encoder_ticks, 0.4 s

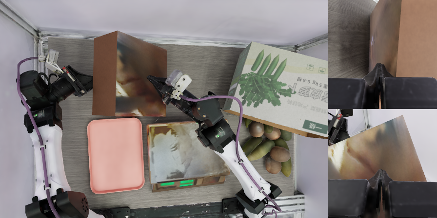R joints 36 141 137 -7 -15 -4, 540 142 254, 61 78 -17, 79 -61 1, 0. L joints 17 132 104 -15 58 -38, 552 315 133, 62 -70 -36, 4 -43 90, 0. Camera 455 204 852, -1 -17 -99, 0 -99 17
2458,3650,3612,1968,1873,2002,0,2239,3548,3236,1880,2711,1621,0

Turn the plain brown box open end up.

2469,3642,3594,1981,1890,2022,1,2286,3645,3259,1889,2770,1707,0
